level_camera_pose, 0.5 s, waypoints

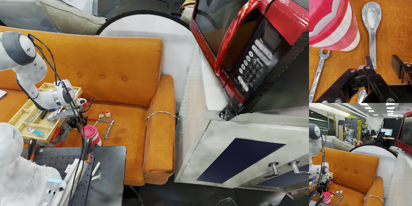R -476 955 502, 18 86 -47, -98 14 -12, 36. Camera 1092, 0 80 61, 100 0 0
R381739376518586453402514488036

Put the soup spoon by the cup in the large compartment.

R382748376522583450403515482036
